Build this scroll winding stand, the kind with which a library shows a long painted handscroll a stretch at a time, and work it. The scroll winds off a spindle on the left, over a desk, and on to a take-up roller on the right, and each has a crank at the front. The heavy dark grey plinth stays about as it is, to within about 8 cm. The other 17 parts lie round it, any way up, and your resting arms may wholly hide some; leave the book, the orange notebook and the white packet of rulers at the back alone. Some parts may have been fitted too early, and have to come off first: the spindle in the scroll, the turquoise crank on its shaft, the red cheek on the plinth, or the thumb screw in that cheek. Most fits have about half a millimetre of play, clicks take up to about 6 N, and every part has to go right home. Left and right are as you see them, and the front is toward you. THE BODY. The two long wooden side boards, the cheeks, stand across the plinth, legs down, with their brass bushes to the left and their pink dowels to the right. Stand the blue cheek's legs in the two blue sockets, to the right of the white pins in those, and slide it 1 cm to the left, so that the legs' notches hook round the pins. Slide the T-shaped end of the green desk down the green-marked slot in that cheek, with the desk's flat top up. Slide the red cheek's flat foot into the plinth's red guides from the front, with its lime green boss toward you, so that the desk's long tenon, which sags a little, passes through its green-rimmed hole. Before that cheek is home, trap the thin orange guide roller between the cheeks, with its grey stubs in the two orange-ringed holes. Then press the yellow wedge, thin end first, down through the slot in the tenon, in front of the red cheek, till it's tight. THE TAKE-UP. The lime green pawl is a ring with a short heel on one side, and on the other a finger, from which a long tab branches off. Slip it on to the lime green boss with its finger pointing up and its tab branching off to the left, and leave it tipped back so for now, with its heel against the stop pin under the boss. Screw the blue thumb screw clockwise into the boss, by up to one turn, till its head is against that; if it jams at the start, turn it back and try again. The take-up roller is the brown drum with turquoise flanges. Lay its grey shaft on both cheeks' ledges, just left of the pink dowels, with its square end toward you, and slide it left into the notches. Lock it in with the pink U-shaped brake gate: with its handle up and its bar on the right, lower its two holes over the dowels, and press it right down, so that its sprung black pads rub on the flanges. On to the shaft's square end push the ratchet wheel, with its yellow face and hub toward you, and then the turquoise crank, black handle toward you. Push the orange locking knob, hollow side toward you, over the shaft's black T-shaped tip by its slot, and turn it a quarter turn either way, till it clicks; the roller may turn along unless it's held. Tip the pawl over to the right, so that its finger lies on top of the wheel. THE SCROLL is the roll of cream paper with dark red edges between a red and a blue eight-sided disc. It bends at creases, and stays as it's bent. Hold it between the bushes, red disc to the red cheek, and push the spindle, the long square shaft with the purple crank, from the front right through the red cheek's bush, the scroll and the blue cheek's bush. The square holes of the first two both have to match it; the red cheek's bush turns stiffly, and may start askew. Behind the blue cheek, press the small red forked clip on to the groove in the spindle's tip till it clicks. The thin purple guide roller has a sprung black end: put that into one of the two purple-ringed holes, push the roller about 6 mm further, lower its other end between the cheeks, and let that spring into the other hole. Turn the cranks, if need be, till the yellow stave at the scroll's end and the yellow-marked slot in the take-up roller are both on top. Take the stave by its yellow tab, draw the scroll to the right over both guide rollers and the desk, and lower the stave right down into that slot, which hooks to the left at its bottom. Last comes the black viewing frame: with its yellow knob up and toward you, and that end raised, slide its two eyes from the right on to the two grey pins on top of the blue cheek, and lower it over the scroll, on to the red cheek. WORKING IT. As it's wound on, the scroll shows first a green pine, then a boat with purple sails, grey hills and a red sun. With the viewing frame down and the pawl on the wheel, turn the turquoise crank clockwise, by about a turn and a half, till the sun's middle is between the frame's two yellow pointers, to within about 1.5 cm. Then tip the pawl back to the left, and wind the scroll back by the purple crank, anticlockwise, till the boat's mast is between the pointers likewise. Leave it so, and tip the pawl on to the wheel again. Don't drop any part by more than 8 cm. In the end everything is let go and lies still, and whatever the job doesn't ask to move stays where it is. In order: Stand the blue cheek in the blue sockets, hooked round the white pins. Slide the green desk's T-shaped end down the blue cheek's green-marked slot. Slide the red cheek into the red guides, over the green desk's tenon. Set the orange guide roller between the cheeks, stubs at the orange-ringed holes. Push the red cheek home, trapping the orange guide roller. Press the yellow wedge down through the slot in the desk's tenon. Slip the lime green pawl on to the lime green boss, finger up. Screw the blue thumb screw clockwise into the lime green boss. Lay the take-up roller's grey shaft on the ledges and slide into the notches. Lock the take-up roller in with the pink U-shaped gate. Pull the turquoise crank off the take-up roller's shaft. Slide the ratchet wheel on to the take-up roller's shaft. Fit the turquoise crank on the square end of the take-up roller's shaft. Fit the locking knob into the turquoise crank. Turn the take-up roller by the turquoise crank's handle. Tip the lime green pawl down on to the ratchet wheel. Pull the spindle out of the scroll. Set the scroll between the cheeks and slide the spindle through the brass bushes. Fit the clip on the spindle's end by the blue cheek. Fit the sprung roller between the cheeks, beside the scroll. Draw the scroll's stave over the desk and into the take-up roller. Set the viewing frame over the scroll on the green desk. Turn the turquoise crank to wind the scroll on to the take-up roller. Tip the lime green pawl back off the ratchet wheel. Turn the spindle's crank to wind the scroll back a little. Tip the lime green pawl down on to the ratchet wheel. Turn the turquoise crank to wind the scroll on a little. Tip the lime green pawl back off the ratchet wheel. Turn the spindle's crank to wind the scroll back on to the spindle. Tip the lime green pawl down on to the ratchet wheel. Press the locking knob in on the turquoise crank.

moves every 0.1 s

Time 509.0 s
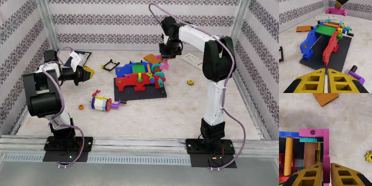C544 R531662486489588547599505515008 L444659452583529548550500413000

R508513501502503495494
R507510502503503495494
R507507503503503495494
R507505502503503495494
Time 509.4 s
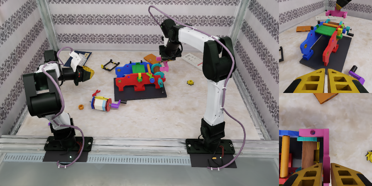C544 R532665486489588547599505514008 L444659452583529548550500413000

R507504502503503496494
R507504501503503495494
R507504501502503495494
R507504501502503495494
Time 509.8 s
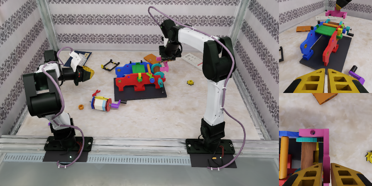C544 R532665486490587548599503514008 L444659452583529548550500413000

R507502501502502496494
R505502500502502497494
R503499500
R501496501
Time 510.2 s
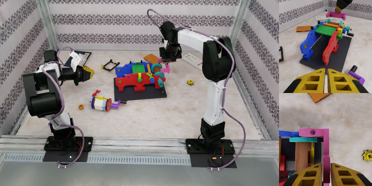C544 R533667486495587548599500512008 L444659452583529548550500413000

R500495501
R500495500
R500496500
R500496499
R500496499
R500496499
R500496499
R500496499
R500497500
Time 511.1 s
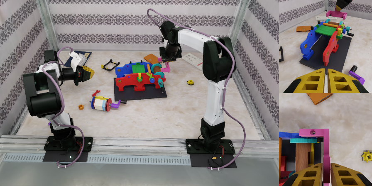C544 R533666486495587549599500512008 L444659452583529548550500413000

hold
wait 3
R500504500
R500506500500500501494
R500509501
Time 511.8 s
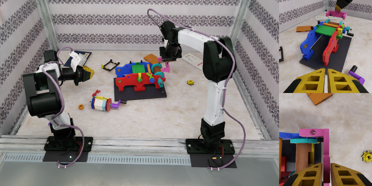C544 R533667486494587550599500512008 L444659452583529548550500413000

R500508500
R499504501
R499502501
hold
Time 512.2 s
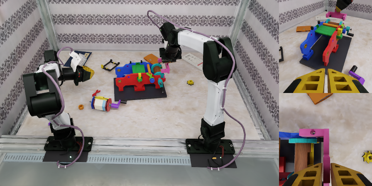C544 R533668486494586550599500512008 L444659452583529548550500413000

hold
hold
hold
hold
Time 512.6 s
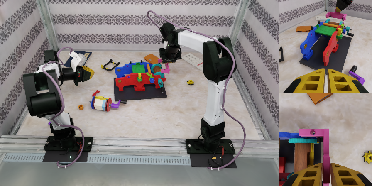C544 R533668486494586550599500512008 L444659452583529548550500413000

hold
hold
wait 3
R500501500
R501503501
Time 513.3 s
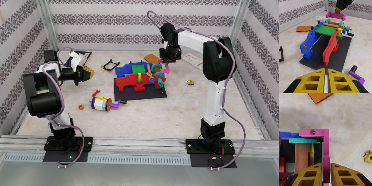C544 R533668486494587550599500512008 L444659452583529548550500413000

R501504501499500500494
R501504501
R500505500
R501507500501500500494
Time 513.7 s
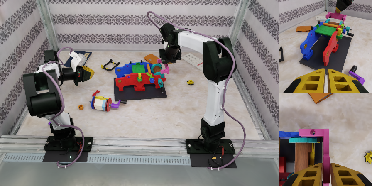C544 R533669486494587550599500512008 L444659452583529548550500413000

R501509500500500501494
R501507501499500501494
R501502501
R501501501498500499494
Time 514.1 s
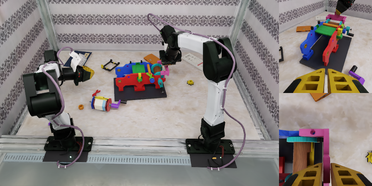C544 R533671486493587549599501512008 L444659452583529548550500413000

hold
R501501501500500498494
hold
R500501501501500499494
R501501501500500500494
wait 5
R501502501
R501504502
R501504502
R500504501
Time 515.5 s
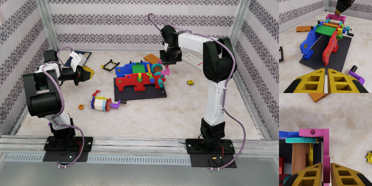C544 R534671486493587550599502511008 L444659452583529548550500413000

R499504500
R499504500
R499504500
R499504500
R499504500
R499504500
R499503500
R500502500
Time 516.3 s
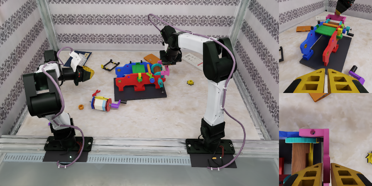C544 R534671486493586550599502512008 L444659452583529548550500413000

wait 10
R499504500
R499506500
R499506500
R500505500499500499494
R500506499500500499494
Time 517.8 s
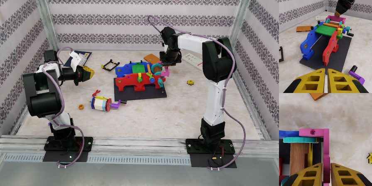C544 R533673486493587549599501512008 L444659452583529548550500413000

R501508497501500499494
R501507497
R503505497499501500494
R504504496497501500494
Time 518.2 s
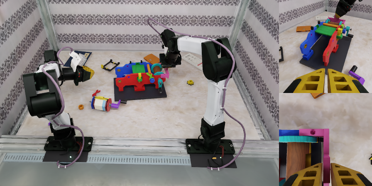C544 R533676486493587550599502512008 L444659452583529548550500413000

R504504496496501501494
R502503496495500499494
R502502496494500497494
R502502496496501495494
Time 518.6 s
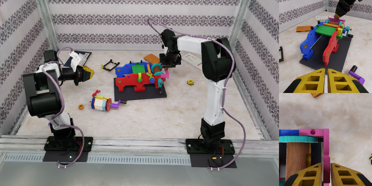C544 R533676487493587548599502512008 L444659452583529548550500413000

R501501495498500494494
R503500494500501497494
R504501494501501499494
R504501495500501499494
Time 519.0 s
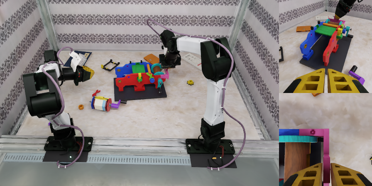C544 R533677487493587548599501512008 L444659452583529548550500413000

R504498495498501499494
R504495495498501498494
R504495495
R503495495
R504495495498501498494
R504495495
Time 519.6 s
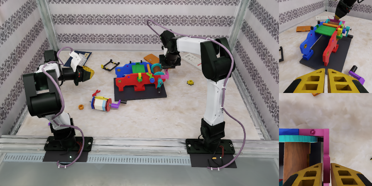C544 R533678487493587548599501512008 L444659452583529548550500413000

R504495495
R504496496
R503495497
R503496498
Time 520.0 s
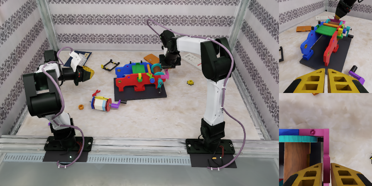C544 R533677486493588548599501512008 L444659452583529548550500413000

R503496498
R503504495
R503509493499501499494
R503514491
R504516490
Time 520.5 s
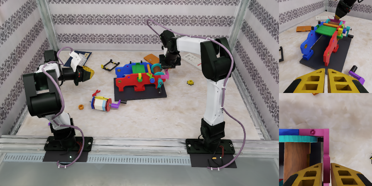C544 R533678486493587548599501512008 L444659452583529548550500413000

R505518488497500499494
R505520486494500499494
R506522485492500499494
R506524483491500498494
R506526482490500498494
R505525482489500497494
R504525482488500496494
R504525482489500497494
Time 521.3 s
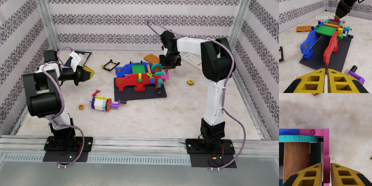C544 R533678486493587549599501512008 L444659452583529548550500413000

R505525482490500497494
R507525482491500497494
R506525482491500497494
R506525482491500497494
R506525482491500497494
R507525482491500497494
R507524482491500497494
R506524482491500497494
R506524482491500497494
R503511493496500499494
R499497503502500501494
R499497502502500501536
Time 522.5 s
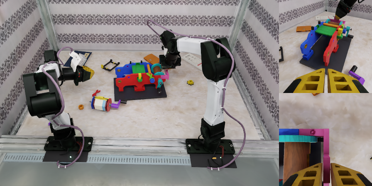C544 R534678486493587548599501512012 L444659452583529548550500413000

R499497502501500501536
R498497503502500501525
R496493509505500502500
R495493510506500503500
R496493511506500503500
R494487514508500503500
R492481517511500504500
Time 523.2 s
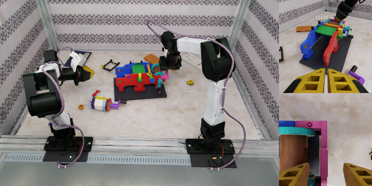C544 R534679484495589545599500512042 L444659452583529548550500413000

R494477509508500503500
R497475502506501502500
R499473496504501502500
R499471493503501501500
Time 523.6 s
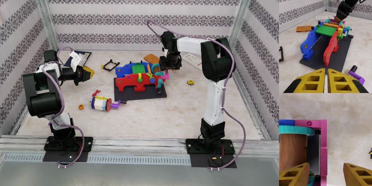C544 R535678483495589544599500512042 L444659452583529548550500413000

R498469493504501502500
R498471493504501502500
R498475497504501502500
R497472502507501503500
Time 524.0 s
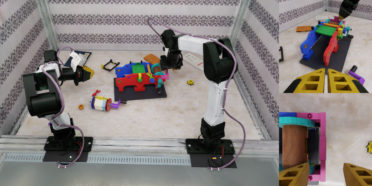C544 R535676480496590542599499512042 L444659452583529548550500413000

R495468506510500504500
R495469507510500504500
R495470507510500504500
R494474507509500503500
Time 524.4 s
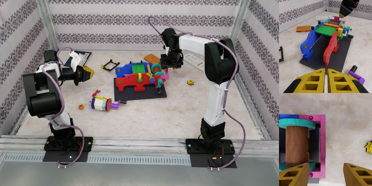C544 R535674480495590544599500512042 L444659452583529548550500413000

R494477507508500503500
R495477507508500503500
R495477507508501503500
R496479507507501503500
